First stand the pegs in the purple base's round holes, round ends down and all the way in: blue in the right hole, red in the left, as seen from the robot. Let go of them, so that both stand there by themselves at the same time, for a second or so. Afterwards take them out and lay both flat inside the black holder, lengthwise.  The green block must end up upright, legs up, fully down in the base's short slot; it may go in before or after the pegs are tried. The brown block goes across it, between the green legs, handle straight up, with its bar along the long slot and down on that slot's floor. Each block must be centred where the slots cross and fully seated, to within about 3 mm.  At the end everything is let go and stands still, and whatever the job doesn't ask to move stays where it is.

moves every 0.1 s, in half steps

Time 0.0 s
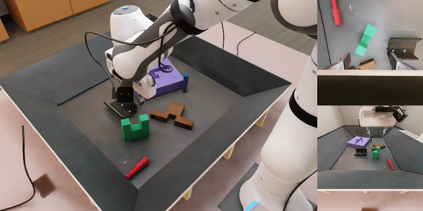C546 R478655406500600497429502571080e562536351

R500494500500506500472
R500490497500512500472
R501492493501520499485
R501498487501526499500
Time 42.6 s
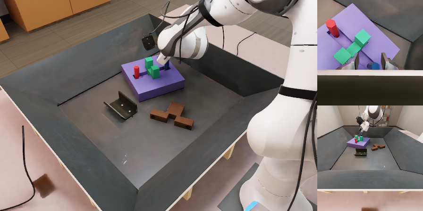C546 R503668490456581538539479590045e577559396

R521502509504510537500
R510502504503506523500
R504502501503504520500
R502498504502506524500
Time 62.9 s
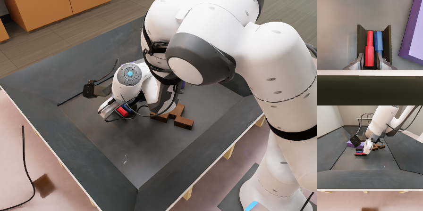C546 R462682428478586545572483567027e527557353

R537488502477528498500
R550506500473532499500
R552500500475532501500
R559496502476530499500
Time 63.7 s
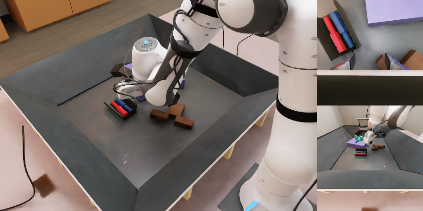C546 R487682431493598520596501529066e550546368

R568504504476530499519
R568506504476530499507
R567508503476530502500
R564508503477530503500
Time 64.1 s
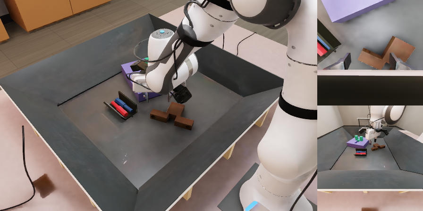C546 R502683432496600504600504506079e556545370

R562510504476530502500
R534506502486518500500
R526508502487516502500
R527512498486520500500
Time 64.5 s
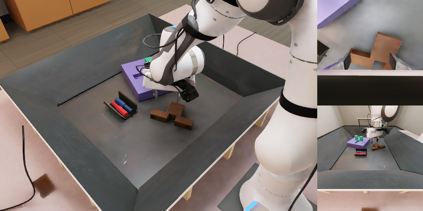C546 R510685432495600493599504489079e560544372

R537512505484520499500
R528510508489518500500
R516512501489516500500
R514514500489514500500
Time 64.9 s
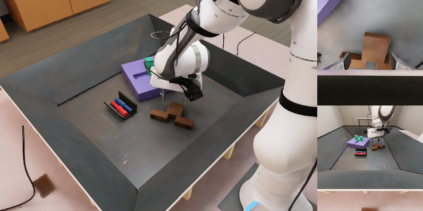C546 R516687433494599484597502476079e561545374

R513512504492512500500
R510508504493510502500
R508510500492510500500
R507514501489512500500
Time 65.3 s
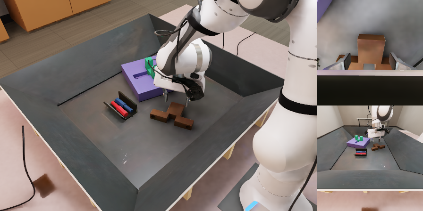C546 R519688433492597479595501468079e562546376

R504514504492514500500
R500510503494508500500
R500504500
hold
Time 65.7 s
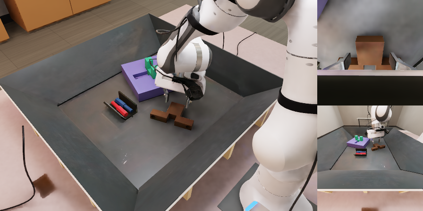C546 R519690433491597476593500464079e562548379

hold
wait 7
R499514501
R499530501
R499544501
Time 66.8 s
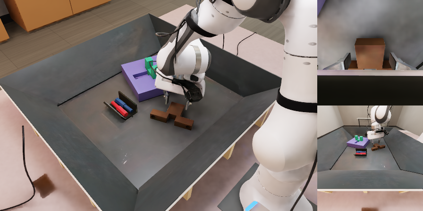C546 R519694433491597475593499464079e561549381

R499544501
R499530501
R499518501
R499506501
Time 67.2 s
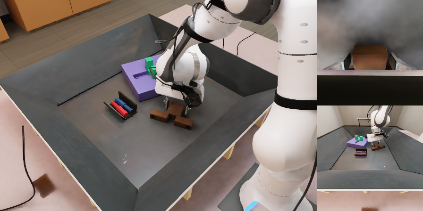C546 R519700433491597475593499464079e559553385

hold
R499500501501500501460
R500500500501500501460
R500500500501500501460
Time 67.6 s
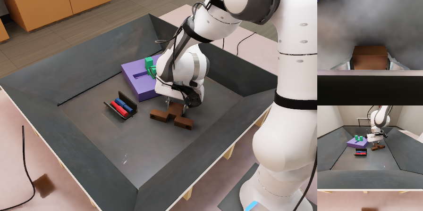C546 R519700434491597476593500464060e559553385

R500500497501500501460
R500500497500500500460
R500500497500500500460
R499484499
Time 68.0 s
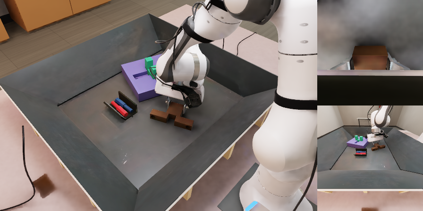C546 R519699433490597476593500464060e559552384

R499464501
R476432508507490501490
R456412514513482501490
R435412518517478502490
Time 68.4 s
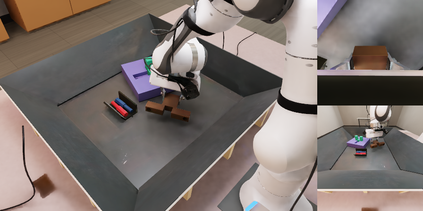C546 R512686436490598482596504473060e560547377

R433418521517476502490
R428426528520472502490
R424428527521472501490
R421434527523472502490
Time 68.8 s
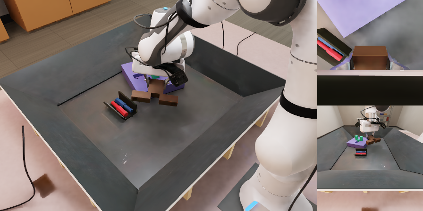C546 R496671441490599496599510494060e559544370

R423438528521472504490
R423444531521470504490
R423446531523470502490
R428458528520476502490
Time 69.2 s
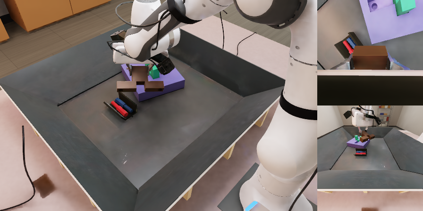C546 R479659446486599509598512518060e556544369

R437468525517478502490
R451476522514482503490
R448478522516482501490
R442478522517478502490
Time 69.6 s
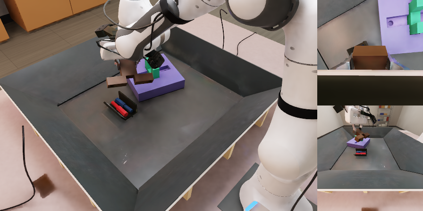C546 R467654450482597518593511534060e553546370

R448482522514482503490
R448490525514482503490
R441492527518478501490
R445494522516482501490
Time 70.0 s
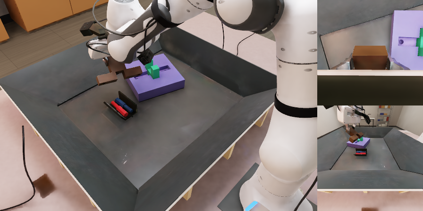C546 R455652454476594526587508549060e548550373

R450508521514484503490
R450514526517480502490
R450518524514482503490
R454532519513486501490
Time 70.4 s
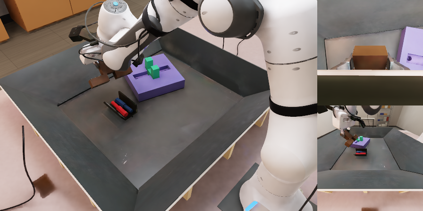C546 R445657458471590531579505561060e542556377

R461538521513486501490
R459554519513486501490
R475534515507492501490
R486532514504496501490
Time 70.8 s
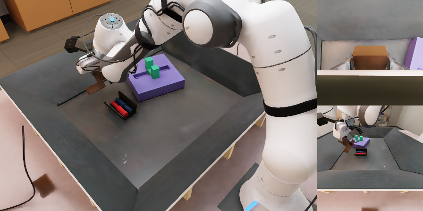C546 R438666460467588534574502567060e536565381

R493534510504496501490
R487550507504496501490
R486546509504498501490
R492518509
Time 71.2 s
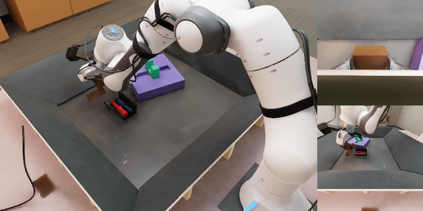C546 R436676461465587535572501569060e532570383

R496508507
R500514506
R500520506501500499490
R497514506
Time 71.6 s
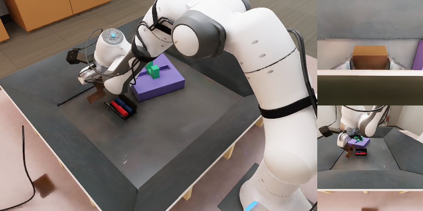C546 R436679461465587535572501569060e531573383

R497508506
R499508504
R500512506
R500510506
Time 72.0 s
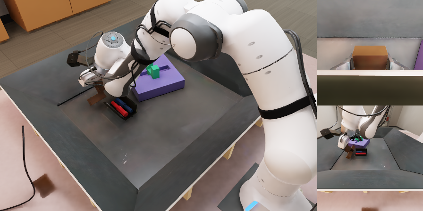C546 R436682461465587535572500569060e530574384

R499502507
R499496504
R499496504
R500496503
R502496504
R502496504
R500498503
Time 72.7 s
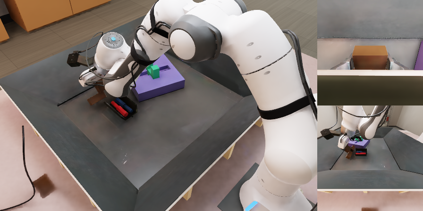C546 R436682461465587536572500569060e530575384

hold
hold
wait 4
R508508491
R517518483501498501490
